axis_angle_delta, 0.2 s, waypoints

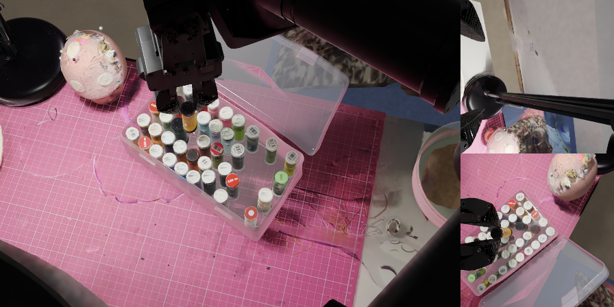R 385 -56 145, 6 3 -100, 44 -90 0, 16. L 376 337 235, 78 -22 -59, -27 -96 0, 92. Camera 40 -198 865, 37 10 -92, 22 -98 -1

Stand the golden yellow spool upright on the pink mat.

right position: -0.6 1.1 -0.1; rotation: 0.22 -0.85 0.47 0.3; gripper: 0.9
